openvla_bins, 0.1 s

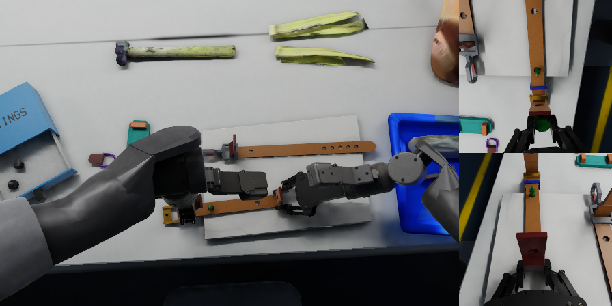R 106 98 821, -85 25 46, -13 -95 28, 26. L -76 95 727, -2 28 96, 12 95 -28, 21. Camera 850, 0 -28 -96

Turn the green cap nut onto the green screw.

128 128 128 128 128 128 53 133 129 132 128 128 128 28
